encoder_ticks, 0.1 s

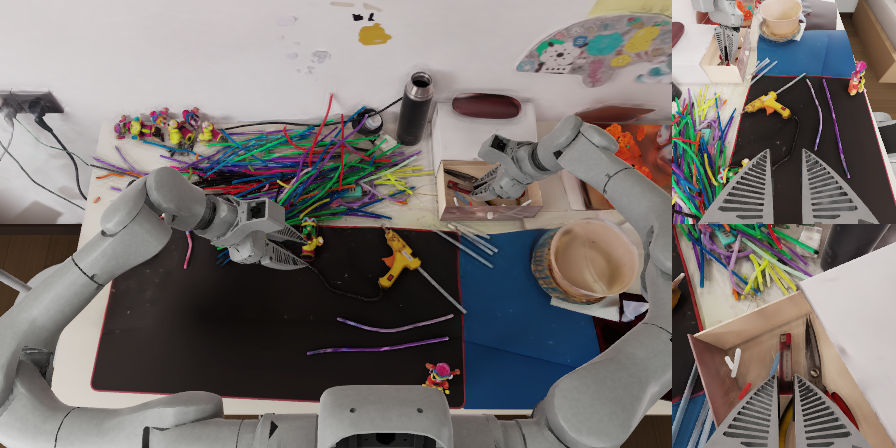R joints 29 -54 -104 -73 43 -27 47, 592 -273 30, 16 33 -93, 90 -44 0, 17. L joints 32 78 16 -133 -34 43 -66, 373 122 207, 2 -58 -81, -100 -2 -1, 35. Camera -15 40 1256, 39 1 -92, 0 -100 -1
2383,1430,863,1219,2538,1743,2580,17,2415,2940,2225,535,1657,2538,1294,35

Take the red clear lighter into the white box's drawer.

2378,1435,865,1225,2541,1748,2577,0,2416,2940,2225,535,1657,2538,1294,36
